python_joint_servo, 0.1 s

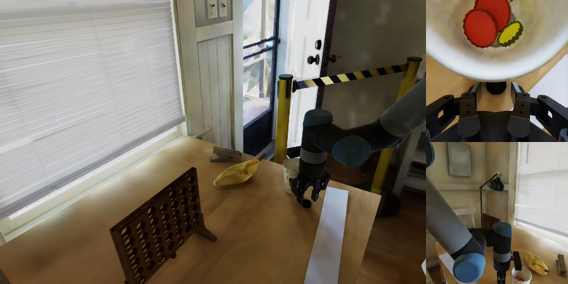R joints -222 -60 117 -147 -90 6, 476 -255 34, -1 0 -100, -75 -66 0, 42. Camera 402 486 633, 43 -77 -47, -88 -46 -6
arm.servo_j([-3.883, -1.052, 2.047, -2.560, -1.573, 0.110])
arm.gripper.move(0.042)

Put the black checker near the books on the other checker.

arm.servo_j([-3.883, -1.088, 2.042, -2.523, -1.573, 0.110])
